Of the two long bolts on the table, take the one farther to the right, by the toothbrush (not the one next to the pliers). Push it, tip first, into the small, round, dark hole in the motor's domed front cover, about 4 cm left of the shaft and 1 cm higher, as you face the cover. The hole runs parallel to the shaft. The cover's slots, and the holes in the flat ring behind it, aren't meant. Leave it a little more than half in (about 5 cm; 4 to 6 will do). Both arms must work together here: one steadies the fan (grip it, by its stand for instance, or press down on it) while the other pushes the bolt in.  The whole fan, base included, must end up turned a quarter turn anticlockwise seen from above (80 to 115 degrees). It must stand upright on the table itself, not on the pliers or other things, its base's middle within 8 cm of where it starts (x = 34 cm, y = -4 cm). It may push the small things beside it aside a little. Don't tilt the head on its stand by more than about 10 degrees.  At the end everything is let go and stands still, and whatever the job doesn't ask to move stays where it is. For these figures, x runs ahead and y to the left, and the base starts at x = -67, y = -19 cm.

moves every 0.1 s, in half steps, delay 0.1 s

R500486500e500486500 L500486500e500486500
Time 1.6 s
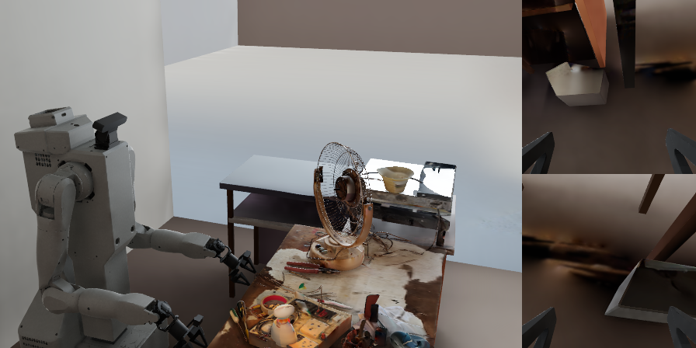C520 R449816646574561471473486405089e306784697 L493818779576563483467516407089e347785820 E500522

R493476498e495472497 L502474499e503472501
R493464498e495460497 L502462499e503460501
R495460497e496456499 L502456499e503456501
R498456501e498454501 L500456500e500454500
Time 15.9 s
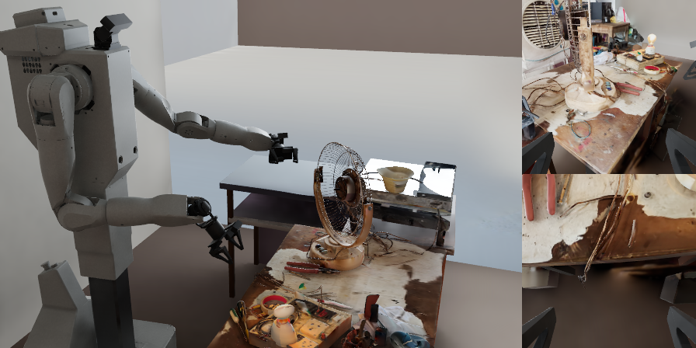C520 R481729670561578487460516410089e339686677 L533684806524511404403499476089e422650823 E505546

B514485504
B514485504
B515485504
B515486505
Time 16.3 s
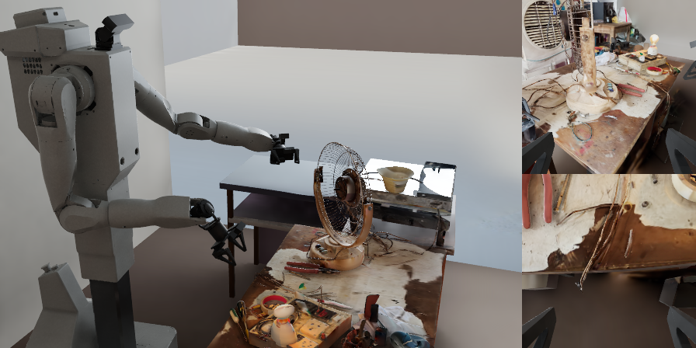C520 R483729668561578487460516410089e342686673 L535684803525511404403499475089e423650820 E505546

B514486505
B514486505
B514486504
B514485504
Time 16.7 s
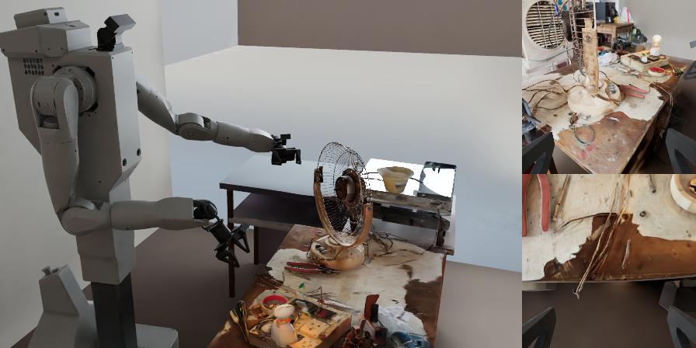C520 R487729665561578488461516409089e345686669 L536684801526511404403499474089e425650816 E505546

B514485504
B514485505
B514485505
B514486504
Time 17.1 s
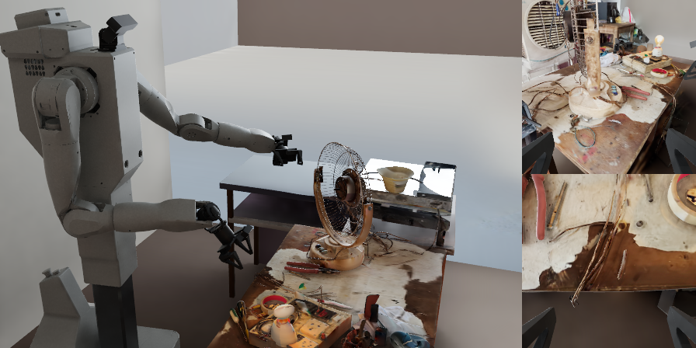C520 R490729662561578488462516409089e348686664 L538684798527511404404499473089e426650813 E505546

B514486504
B514486505
B514485505
B514485505
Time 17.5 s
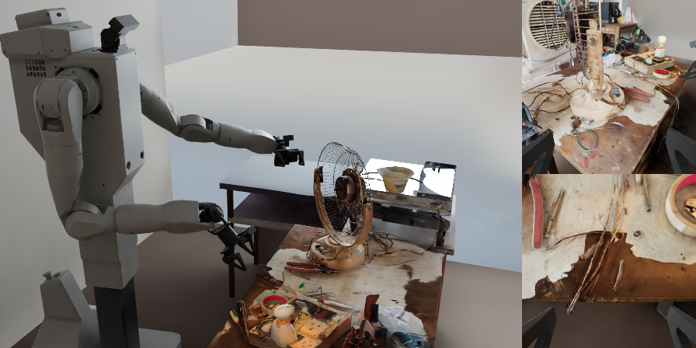C520 R493729659562578489463516408089e351686660 L540684796528511405404499472089e428650809 E505546

B514485505
B514485504
B514486504
B514486504
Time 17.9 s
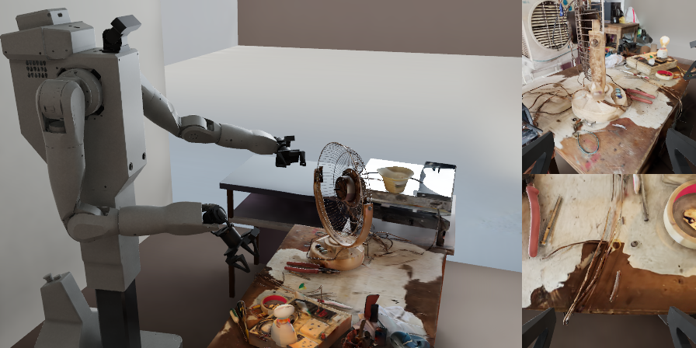C520 R496729656562578490464516408089e354686656 L541684794529511405404499471089e429650806 E505546

B514486504
B514485505
B514485505
B514485505
